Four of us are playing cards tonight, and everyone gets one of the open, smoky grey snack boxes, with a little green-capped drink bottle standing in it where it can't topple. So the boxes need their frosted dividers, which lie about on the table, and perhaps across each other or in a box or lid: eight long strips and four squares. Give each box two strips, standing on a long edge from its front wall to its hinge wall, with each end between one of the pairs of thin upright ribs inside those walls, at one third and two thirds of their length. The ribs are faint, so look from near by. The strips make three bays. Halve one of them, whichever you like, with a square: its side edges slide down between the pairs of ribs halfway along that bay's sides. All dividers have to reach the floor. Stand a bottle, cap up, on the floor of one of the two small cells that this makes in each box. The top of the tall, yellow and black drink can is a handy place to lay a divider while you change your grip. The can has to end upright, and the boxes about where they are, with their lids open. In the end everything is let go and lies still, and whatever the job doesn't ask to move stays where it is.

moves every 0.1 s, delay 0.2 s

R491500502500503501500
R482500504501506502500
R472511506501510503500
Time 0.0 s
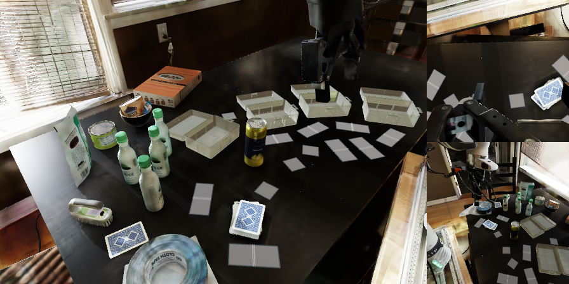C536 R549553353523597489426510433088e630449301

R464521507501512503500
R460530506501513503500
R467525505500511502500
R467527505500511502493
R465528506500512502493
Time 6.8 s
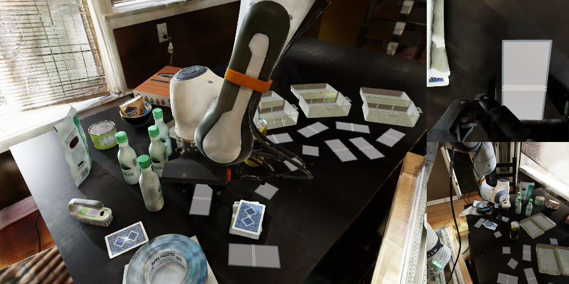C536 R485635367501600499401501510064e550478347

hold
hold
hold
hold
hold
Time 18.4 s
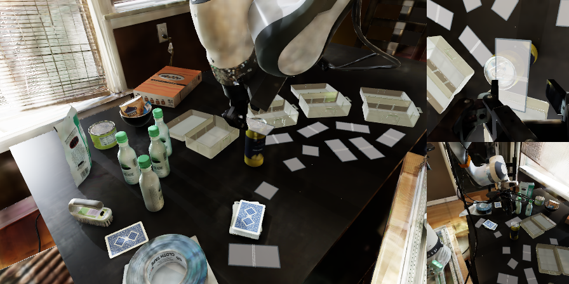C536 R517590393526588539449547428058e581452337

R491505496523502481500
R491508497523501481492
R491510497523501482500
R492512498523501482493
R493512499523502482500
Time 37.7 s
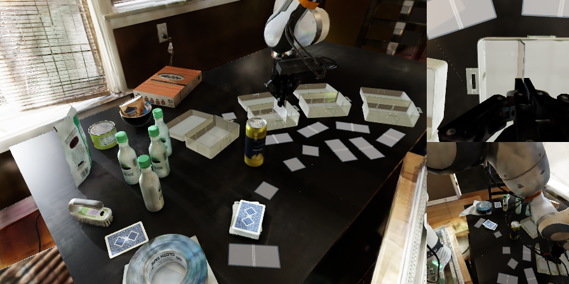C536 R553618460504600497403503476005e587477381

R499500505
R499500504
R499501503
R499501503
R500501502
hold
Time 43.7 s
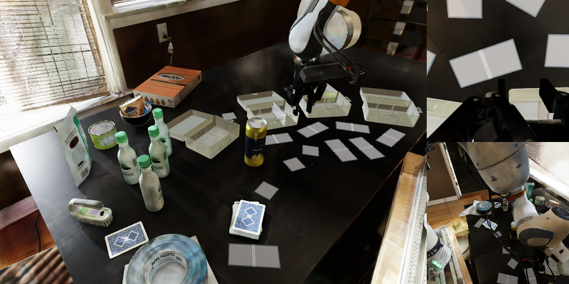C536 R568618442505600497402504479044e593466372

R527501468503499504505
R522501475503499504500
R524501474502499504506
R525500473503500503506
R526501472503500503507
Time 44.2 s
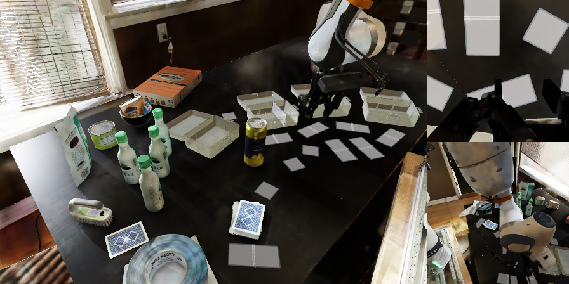C536 R577619431504600497402503480051e596462368

R522500476503500503500
R520501480503500503506
R517502485503500503506
R515503489503499503506
R513503492503499503500
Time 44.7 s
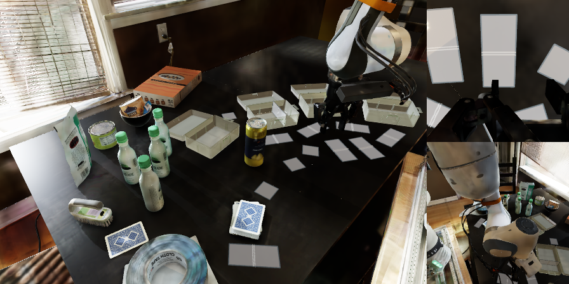C536 R585621420503600497402502481061e599459365

R511502495503499503500
R509502498503500502500
R507501499503500502500
R507501500503500502500
R507501500503499502500
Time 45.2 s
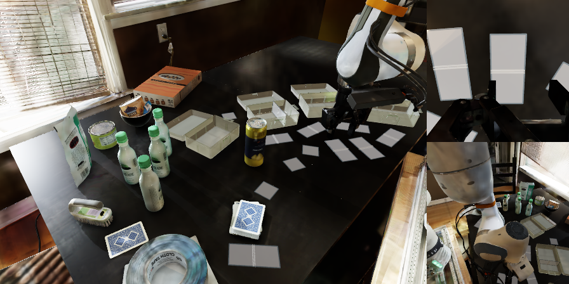C536 R589623415502600498402502482064e601459365

R508501501503499502500
R507500503502499502500
R505500505502499502500
R504499507503499502500
R502499507503499502500
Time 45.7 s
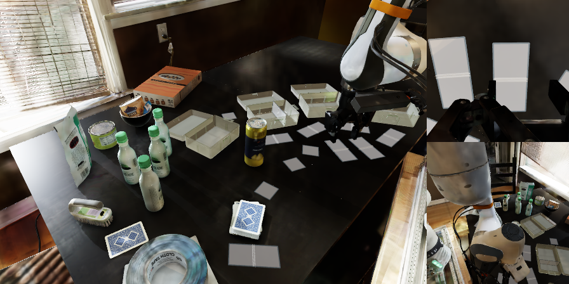C536 R591624412502600498402501482064e601459365

R502499507503499502500
R502499507502499502500
R501499506
R500499504
R498500503
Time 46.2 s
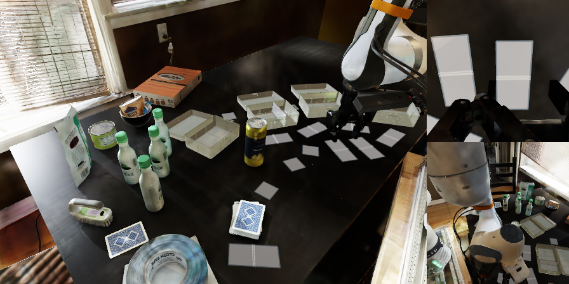C536 R592623413501600499402501481064e602459365

R497500501
R498500501
hold
hold
hold
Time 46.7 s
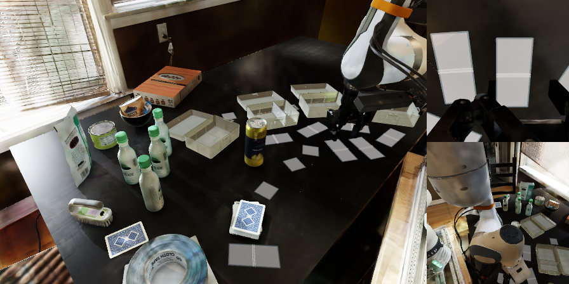C536 R592623414500600500402500481064e602459366

hold
R502510502
R503518503
R504524504
R504524504
R503524504
R503522504
R503520504
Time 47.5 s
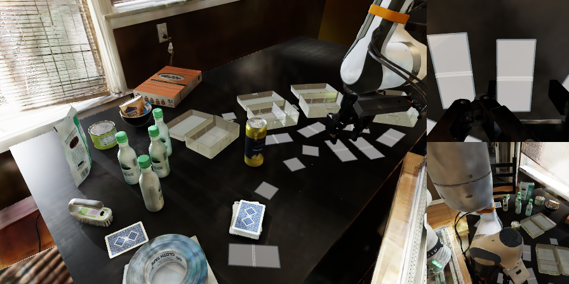C536 R592627414499600500402499481064e602461369

R503519504
R503518504
R504517504
R504515504
R504515504
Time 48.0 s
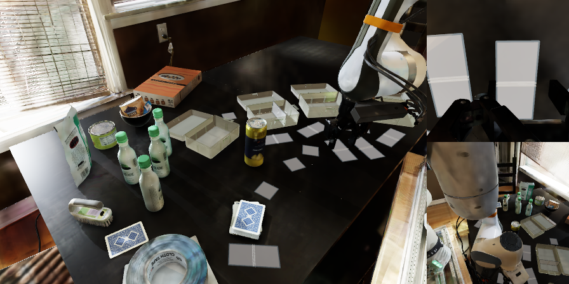C536 R592631414499600499402499481064e602465373

R504512503
R504510503
R504508503
R504507503
R504506503
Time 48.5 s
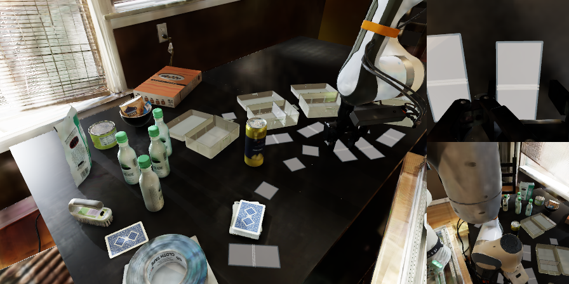C536 R592634414499600499402499481064e601467375

R503506502
R501505501
R499503501
R498501500
hold
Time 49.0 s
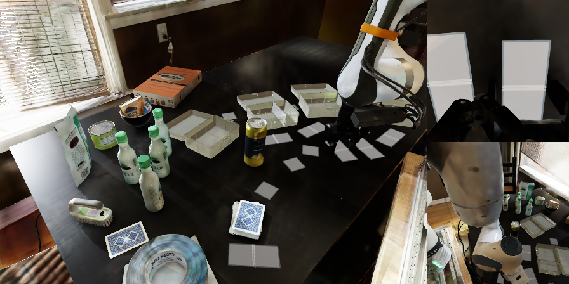C536 R593635415500600499402499481064e601468377

hold
hold
hold
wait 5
R500498499501500500460
R500498499501500500460
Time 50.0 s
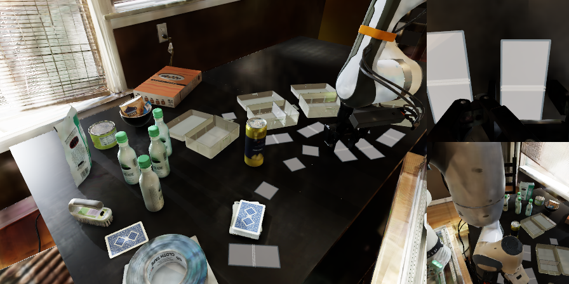C536 R593636415500600499402500481064e600469377

R500498499500500500460
R501500498500501500460
R501501497500500500460
R500501497500500500460
R500500498
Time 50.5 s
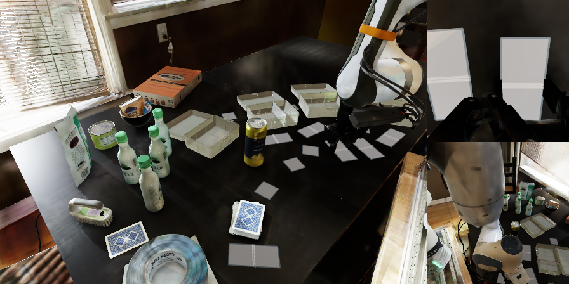C536 R593635415500600500402500481051e600468377

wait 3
R500493499
R500486499
R491464497499495500490
R482443496499489500490
R470428493499485500490
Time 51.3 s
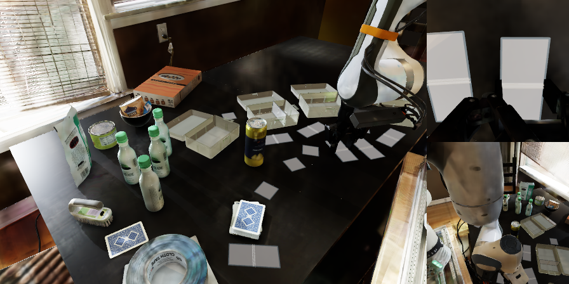C536 R593634415500600501402500480051e601467375

R461418490499482499490
R472437489499486499490
R469439486499485499490
R467441484498484499490
R454443482498482499490
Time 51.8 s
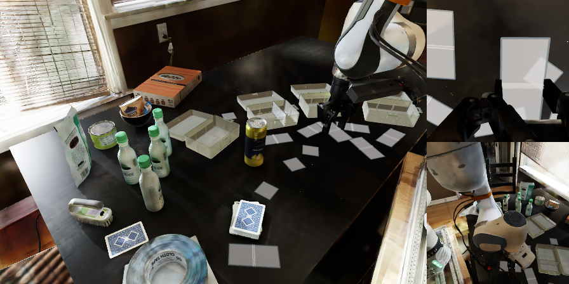C536 R581614415500600502406500466051e601454357

R442443482498481500490
R440457482498482500490
R443470483498484501490
R447481487497486501490
R459489491496490501490
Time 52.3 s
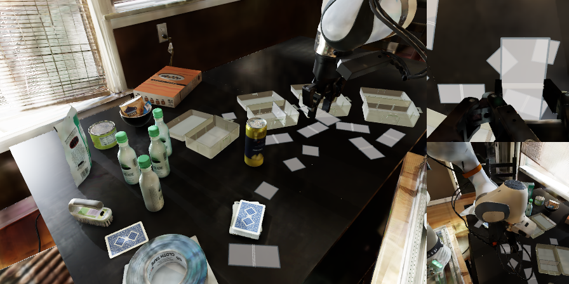C536 R564597409501600503415502447051e600447339

R458493493496490501490
R455495493496490501490
R448497492496489501490
R454499493496491500490
R453500493496491500490
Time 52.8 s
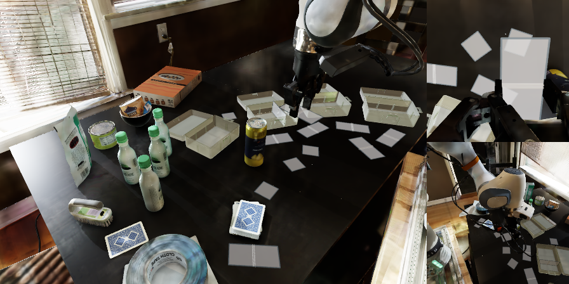C536 R550593405500600504423502436051e598447335

R451500493496491499490
R450500494496490499490
R455500495496491499490
R461505496496492499490
R468508497497493499490
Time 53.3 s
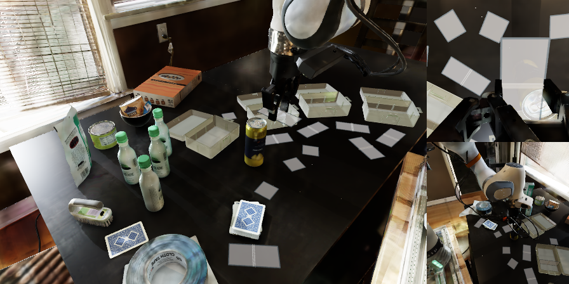C536 R535593402499600503431501427051e594448338

R472510498497494498490
R475509498497495499490
R477508499497496499490
R479506500497496499490
R480505500498497499490
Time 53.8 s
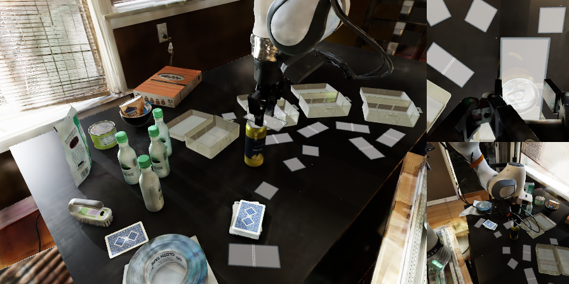C536 R527596400499600502437501422051e591450343

R480505500498497499490
R481504500498497500490
R482504500498497500490
R485502501
R487501501
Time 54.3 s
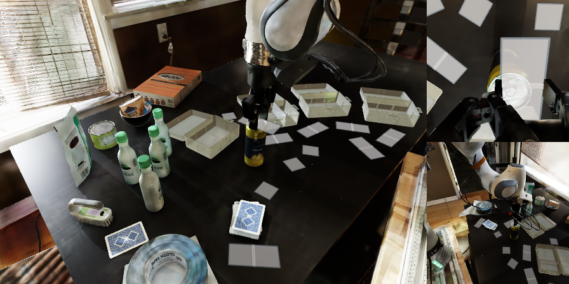C536 R523598399500600501440501420051e589452346

R488500501
R489500501
R489499501
R489499501
R491500501
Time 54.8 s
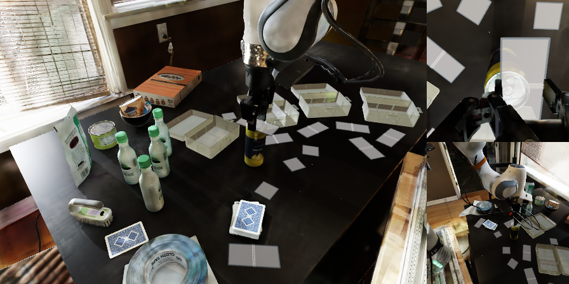C536 R522599399500600501441501419051e588452347

R495500501
hold
hold
hold
R502499500
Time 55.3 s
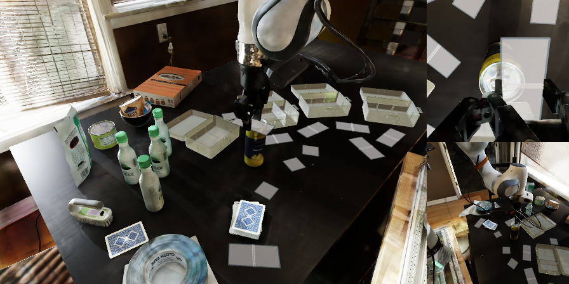C536 R519599399500600500442500419051e587453348

hold
hold
hold
hold
hold
hold
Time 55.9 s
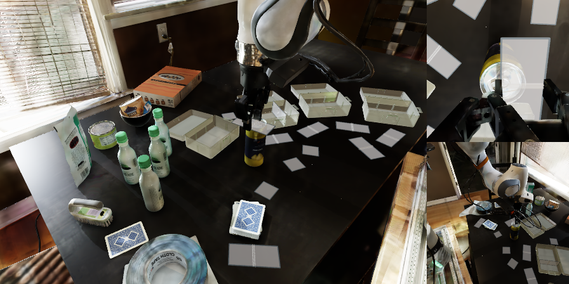C536 R519599399500600500441500419051e587453348

hold
R500502500
R500504500
R500504501
R500504500
R500504501500500500518
R500503501500500500518
R500503501500500500518
R500503501500500500512
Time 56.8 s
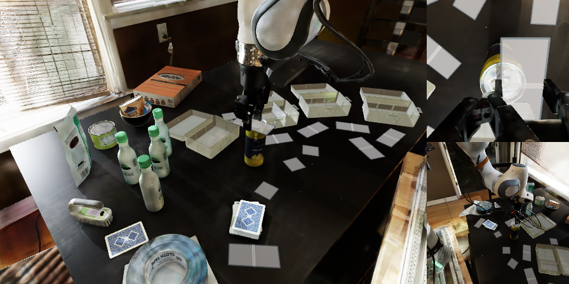C536 R519599399500600500441500419053e587453348

R499503501
R499503501
R499502502
R499501502
R499500503
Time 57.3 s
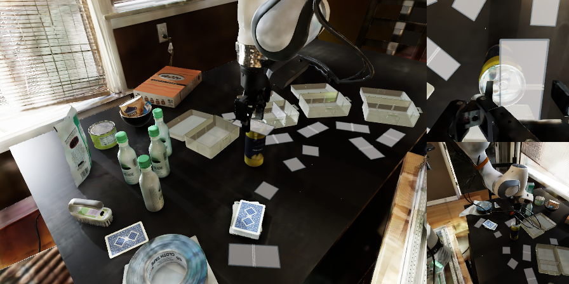C536 R519599399500600499441500419069e587454349

R499500503
R499500502
hold
R499493500
R499486500
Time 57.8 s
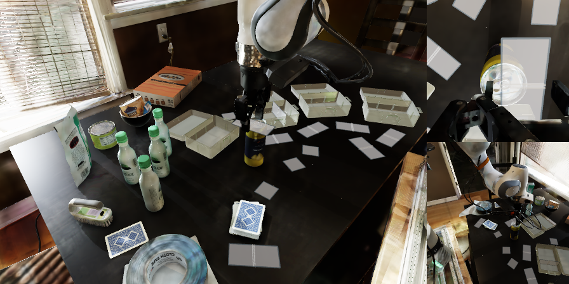C536 R519599400500600499441500419069e587454349

R498478498
R499472495
R499474491506500494500
R499478486512500489500
R498484483517501485500
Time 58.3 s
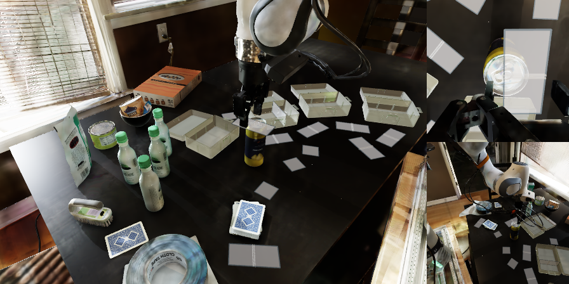C536 R518596401500600501441501419069e587453348

R498488483520501484500
R499490486521502483494
R499490490522502483494
R499491493523503483491
R497493494523503484500
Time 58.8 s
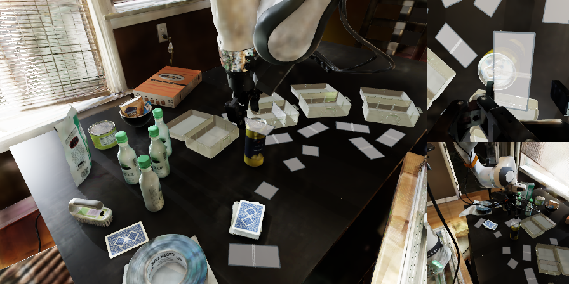C536 R516593396516596523446528421065e585452342

R495496493523503484492
R494498493523502483500
R494500493523502483493
R493502492522502483500
R493505493522502483492
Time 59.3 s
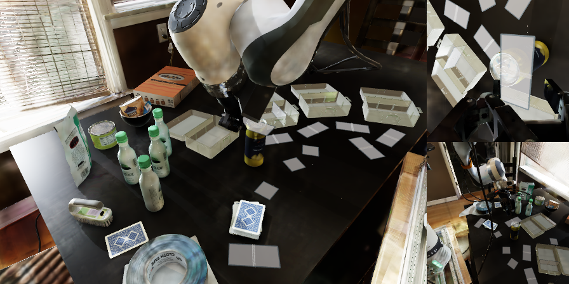C536 R516590394535580549454560435054e577455340

R494507494522502483500
R495510496523502483492
R496511498523502483500
R497511499522502484494
R497511499521502485500
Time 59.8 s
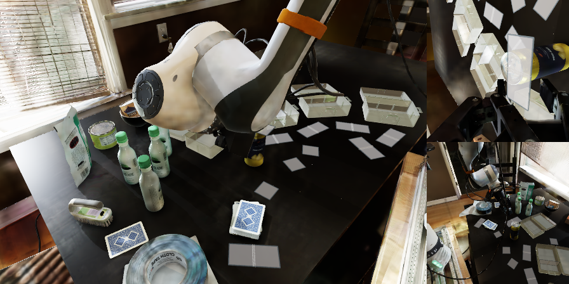C536 R514591392549555568469584455044e561465341

R497508499517502488500
R497507499517501488500
R498505499518501487500
R498503498516501489500
R498502497511501492500
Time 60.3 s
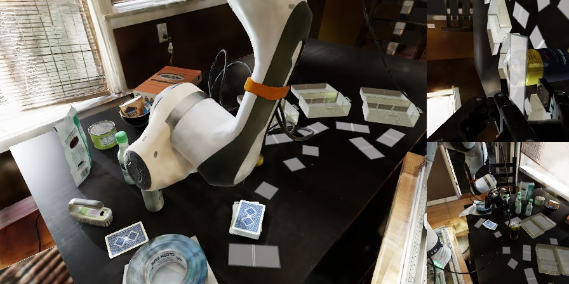C536 R514595392556529578484596476040e547479340

R498500496506502496500
R498497497503502498500
R499494498502502499500
R500493497
R501496496
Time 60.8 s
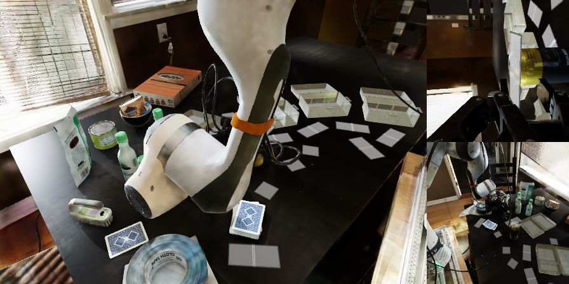C536 R514597392557516580490599487040e540487338

R502498495
R503500495
R503501496
R503501497
R503501498
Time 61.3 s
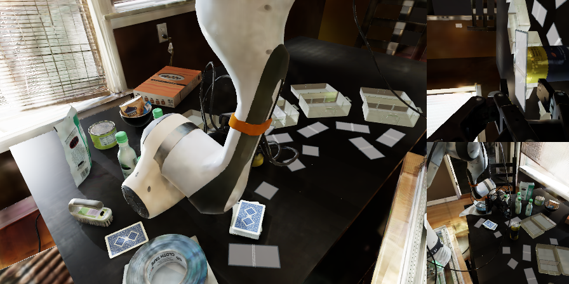C536 R513596392557515581491599489040e540487337

R502501499
hold
hold
hold
hold
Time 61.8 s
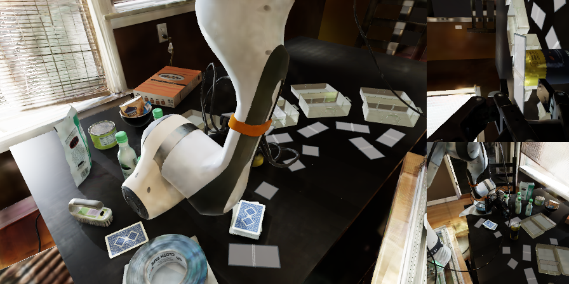C536 R514596391558515580491599488040e540487337

R506501507
R512502513
R515503516
R516505517
R513506513
R508506509498497501500
R504505506498497502460
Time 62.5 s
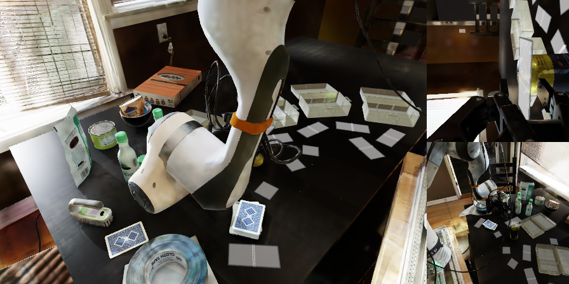C536 R517596395561512579493599490040e540487338

R501505505498496502460
R500505505498496503463
R500504505498496503473
R500504505498496503483
R500502505498497502493
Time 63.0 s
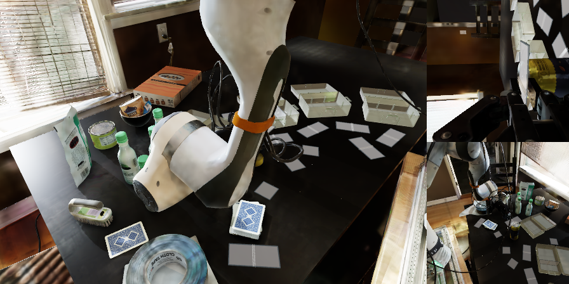C536 R519596396561512578493599490011e541487339

R501502504498498502495
R500502502499499502495
R500502500499499502495
R500502499
R500502498
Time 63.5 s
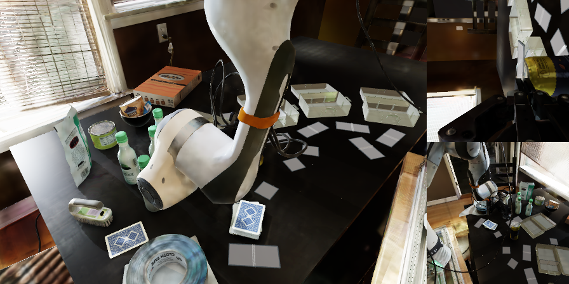C536 R519597397559514580492599488005e542486339

R499502498
R499502499
R499496499
R499490499
R503485508494501504495
R507480518488502509495
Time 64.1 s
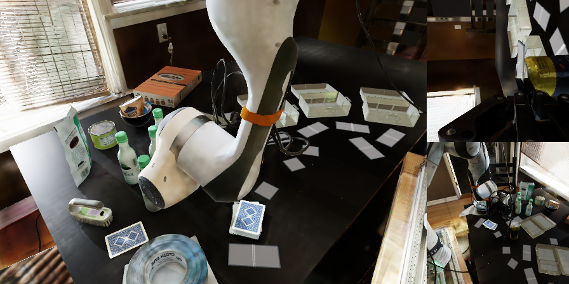C536 R519597397558515580491599488005e543484340

R512481531483503512495
R517483540480503513495
R521485543479503514495
R523488542479503513495
R522490540479502513495
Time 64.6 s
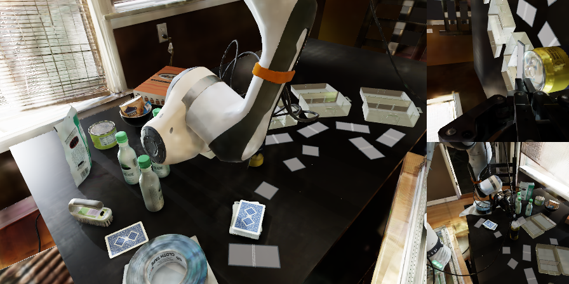C536 R520595406556536574476593473005e552474344

R521491539479502513495
R521493538479502514495
R521493538479503514495
R520494538480503514495
R519495538480503514495
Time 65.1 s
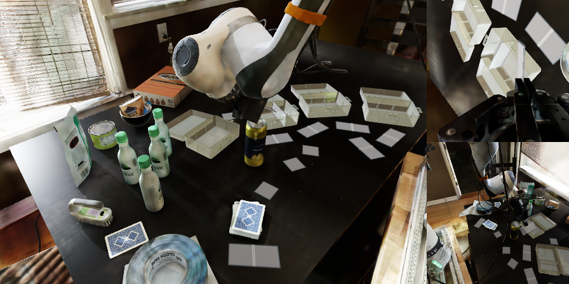C536 R526594423547565560457576451005e569463352

R518498538480503514495
R517501539479503515495
R516504540480503515495
R513506543480502515495
R511511544480502515495
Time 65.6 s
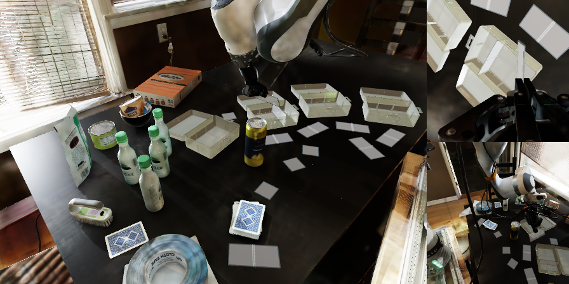C536 R533595437533586538441550437005e581460357

R507517543480501516495
R500517532485500511495
R497521528486500511495
R495522524487500510495
R494522522486500511495
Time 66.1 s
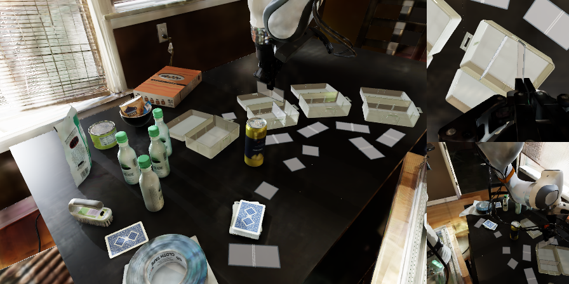C536 R540597451516597519431525432005e589462366

R494518519489499508495
R494519516491499507495
R492519510492499505495
R491518507493499504495
R491517506494498504495
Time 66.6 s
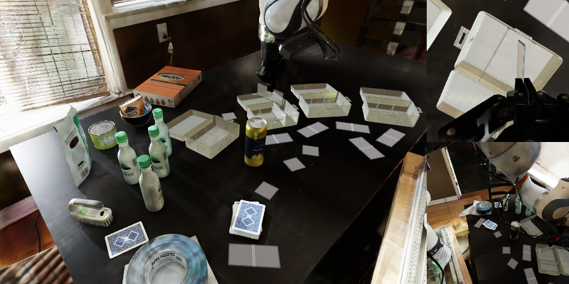C536 R542602457506599508428510431005e592467374

R492516506494498503495
R493515506494498503495
R493515506494499503495
R493514505494499503495
R493511504495499503495
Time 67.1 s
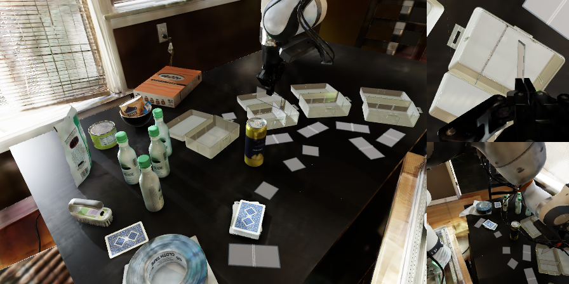C536 R541606458503600504428505431005e593470377

R493509503496498502495
R493507502496498501495
R493506502496498501495
R493505502496498501495
R494505502496498501495
